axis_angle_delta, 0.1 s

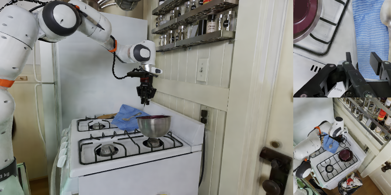R 666 77 154, -5 -1 -100, -13 99 -1, 36. Camera 62 -640 340, 64 75 -16, 76 -65 4

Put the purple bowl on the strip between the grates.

position: -2.5 -4.2 1.0; rotation: -0.09 -0.15 -0.99 3.5; gripper: 3.5
